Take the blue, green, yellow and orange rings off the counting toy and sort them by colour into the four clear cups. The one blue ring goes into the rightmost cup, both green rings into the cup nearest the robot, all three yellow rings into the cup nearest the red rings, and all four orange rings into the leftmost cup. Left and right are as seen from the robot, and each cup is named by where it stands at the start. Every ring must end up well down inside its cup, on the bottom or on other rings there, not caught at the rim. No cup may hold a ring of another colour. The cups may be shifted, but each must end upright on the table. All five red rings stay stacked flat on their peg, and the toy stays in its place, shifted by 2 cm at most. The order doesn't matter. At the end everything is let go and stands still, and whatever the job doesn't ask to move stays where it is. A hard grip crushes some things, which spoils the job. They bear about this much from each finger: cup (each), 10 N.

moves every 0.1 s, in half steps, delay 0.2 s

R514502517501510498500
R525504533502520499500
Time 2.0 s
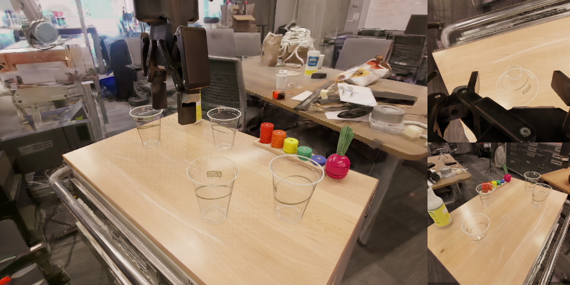C528 R486532325497599486446510583087e399430263

R543508557503532497500
R558510576505542497500
R550510570504534499500
R555512573504536499500
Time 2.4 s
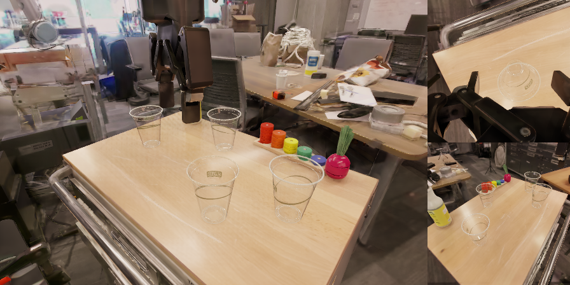C528 R489533329497599487456511589087e402430265

R559512579505542497500
R549508565505534497500
R554508571505536497500
R558508576505540497500
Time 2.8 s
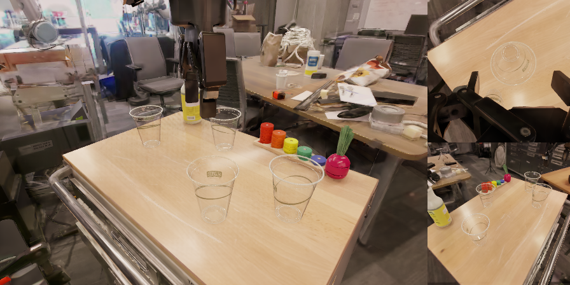C528 R496535338497599489472510595087e410430272

R550506563505534497500
R554508569505538497500
R558510576507542498500
R550506563506534500500
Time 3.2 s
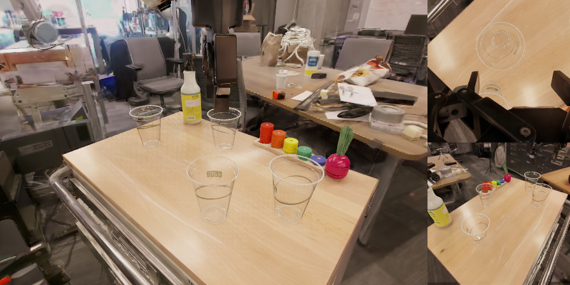C528 R503536347497599490490509599087e418432279

R554508571506536500500
R558508576505540497500
R547506565504534499500
R551508572505538497500
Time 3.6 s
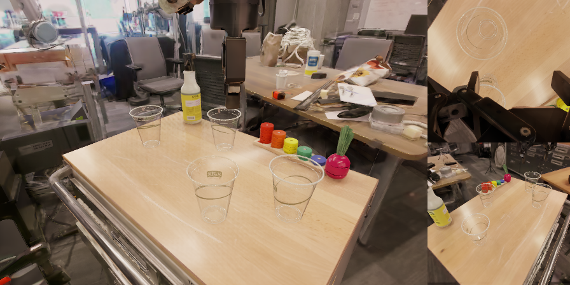C528 R510537355497600493508508599087e425435284

R555510580507542498500
R547506567506534500500
R550508574507536498500
R555510580507540498500
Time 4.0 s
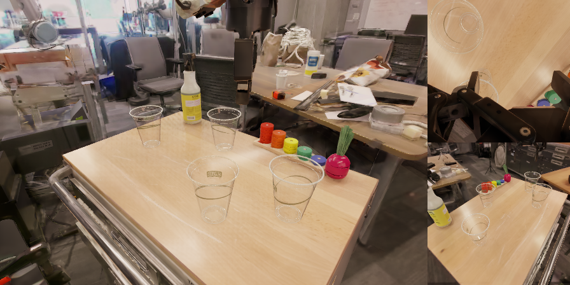C528 R516538363498600495524506597087e431438290

R545506566504534499500
R547508571504534499500
R547508567504534499500
R545506564504534499500
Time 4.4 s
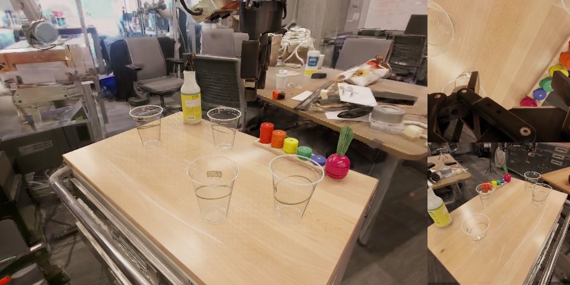C528 R523540371499600497540503592087e436443295

R533502548504524501500
R529502540504522501500
R525500535501520502500
R522498532501520502500
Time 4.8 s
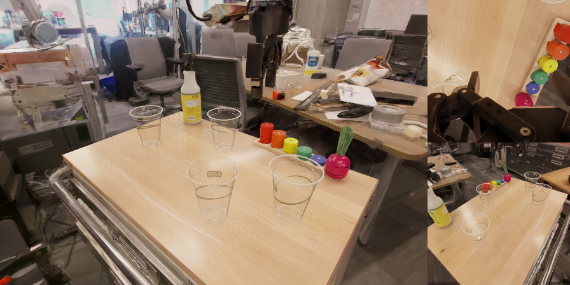C528 R527541377500600499549501587087e440446299

R518498529501518502500
R515500526501516502500
R512500522501514504500
R511498520501514504500
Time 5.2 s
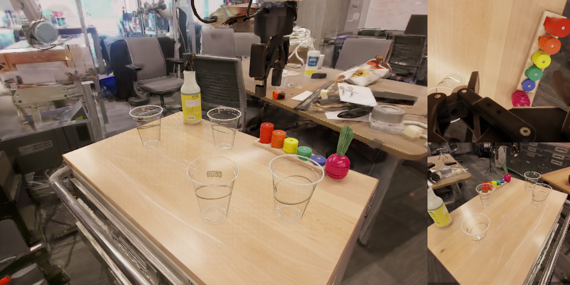C528 R531541381501600500556500583087e443449302

R511498520501514504500
R509498517499512504500
R505498512499508504500
R501496509499506504500
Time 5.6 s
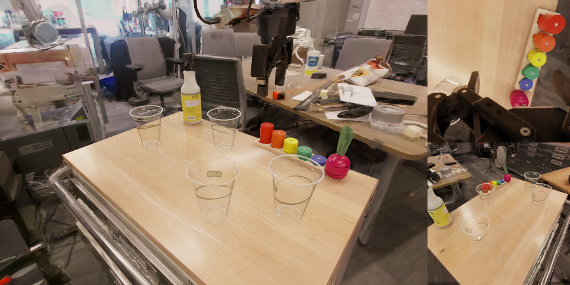C528 R532542384501600500560499580087e444451303

R498496506
R499494504
R498496501
R499496502
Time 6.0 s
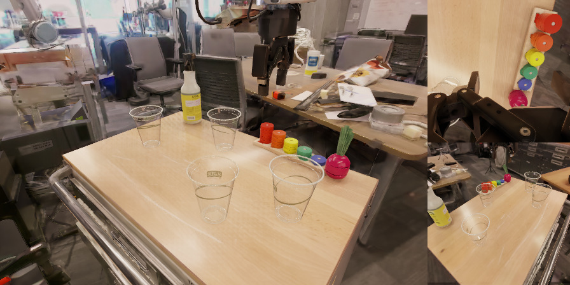C528 R532542384501600500561500579087e445452304

hold
hold
hold
hold
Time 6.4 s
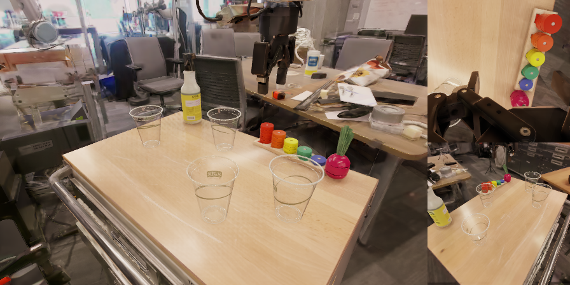C528 R532541384499600500562501579087e445452304

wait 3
R517508499497502495500
R535518500492506491500
R562534502486510483491
R583546502481512480491
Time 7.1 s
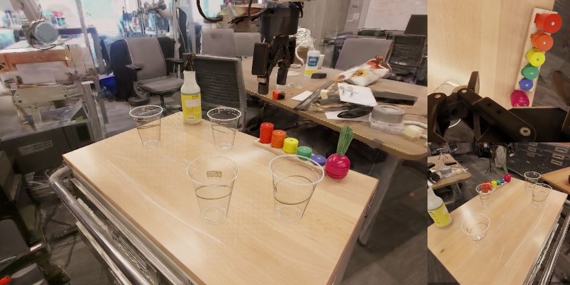C528 R533542384500600499563501578087e446454306

R591552503478512476493
R593558503477512474493
R594562500475514473493
R588560500477512474495
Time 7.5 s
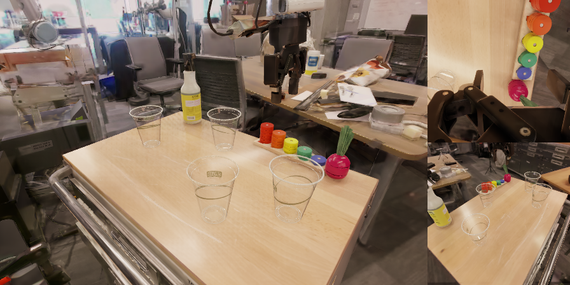C528 R545550384509599490569501572073e450462312

R583566496480510477500
R577570494484508483500
R574572491488506486500
R567578487491502489500
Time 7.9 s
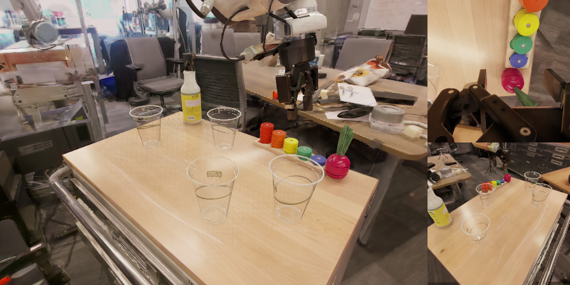C528 R553559384516597482573501569070e453472317

R561578485492500491500
R553574485496500493500
R548560487498498493500
R543552490500498492500
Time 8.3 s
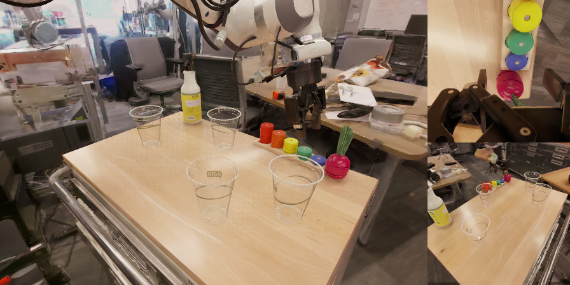C528 R559572382517596477574503567070e457483320

R538542493500498492500
R533536494500498492500
R531530495500498492500
R528526496502496492500
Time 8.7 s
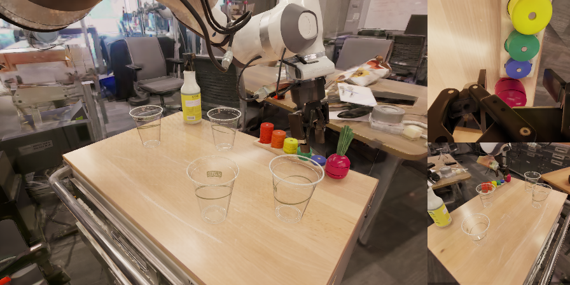C528 R562578381517596476575503567070e459488321

R528522496502496492500
R527520494502496494500
R525520493502498494500
R525520493502496494500
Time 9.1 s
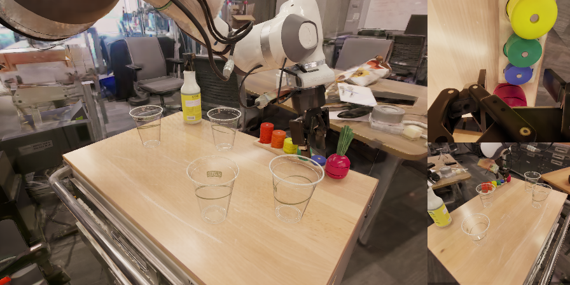C528 R562581380518596477574503567070e460490321

R525516495502496494500
R522512496502496494500
R521506498502496494500
R521504498502496494500
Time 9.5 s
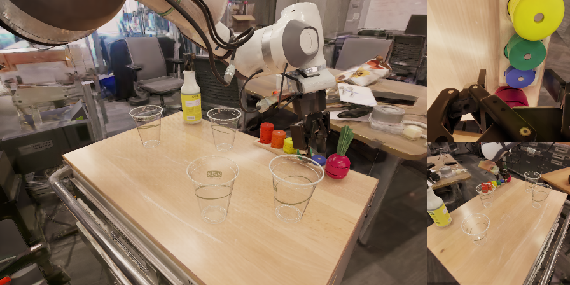C528 R563583380518596476575503567070e460491321

R521502498502496494500
R521504498502496494500
R518504497
R511504497
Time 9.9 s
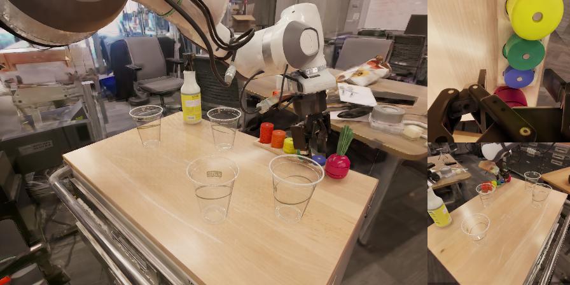C528 R565583380520595477574501567070e461491320

R504502501
hold
R495498503
R495498503
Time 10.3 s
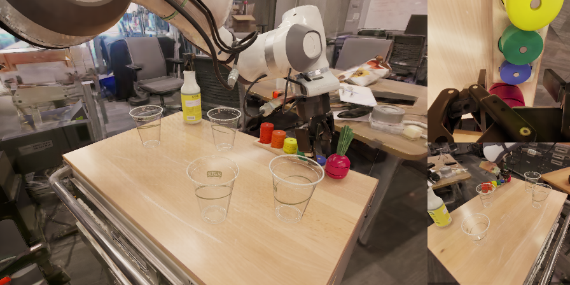C528 R566584379521595477574500568070e461492320

hold
hold
hold
hold
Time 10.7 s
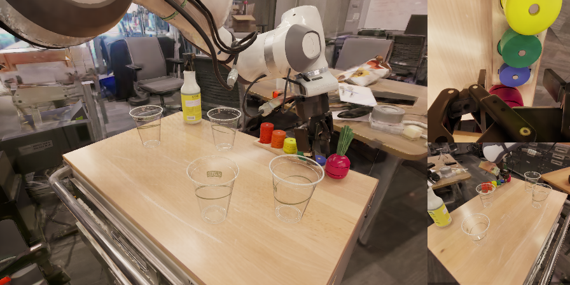C528 R566584380521595478573500568070e461492320

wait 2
R499498498500500500460
R499498498500500500460
R499498498500500500461
R499498498500500500470
R499498498500500500479
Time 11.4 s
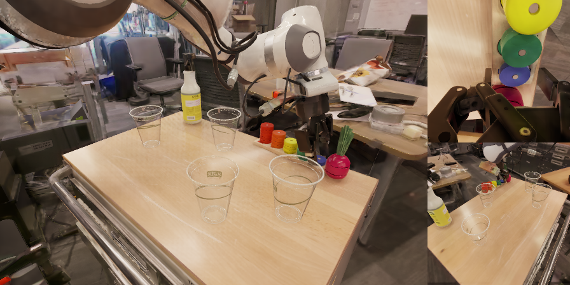C528 R566584380521595478573500568045e461492320

R499498498500500500488
R499498498500500500492
R497500497500500500492
R497500497500500500492
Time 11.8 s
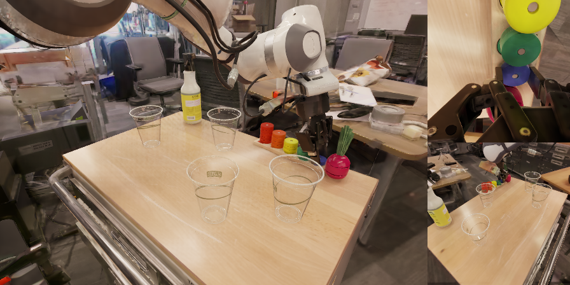C528 R566584380521595478573500568036e461492320

hold
hold
hold
hold
hold
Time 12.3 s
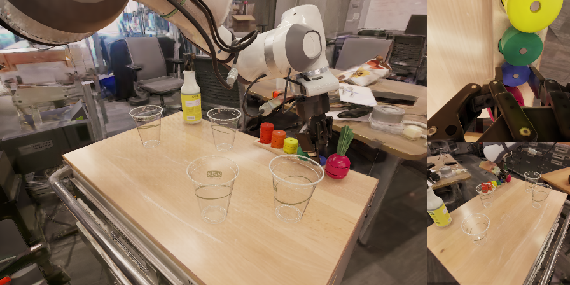C528 R566584379521595478573500568036e461491320

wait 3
R499494502
R498486501
R498478501
R496472499
